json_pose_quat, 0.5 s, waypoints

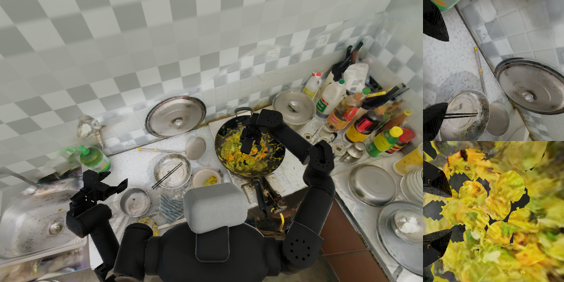R 582 -205 198, 21 -5 -98, 38 92 4, 51. L 372 449 233, 76 -30 -58, -36 -93 1, 92. Camera -44 3 1290, 50 0 -87, 0 -100 0
{"right": {"position": [0.582, -0.205, 0.198], "rotation": [0.106, 0.196, 0.975, -0.003], "gripper": 0.051}, "left": {"position": [0.372, 0.449, 0.233], "rotation": [0.087, 0.874, -0.159, 0.451], "gripper": 0.092}}

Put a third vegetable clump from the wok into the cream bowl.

{"right": {"position": [0.585, -0.206, 0.163], "rotation": [0.103, 0.194, 0.976, -0.004], "gripper": 0.053}}
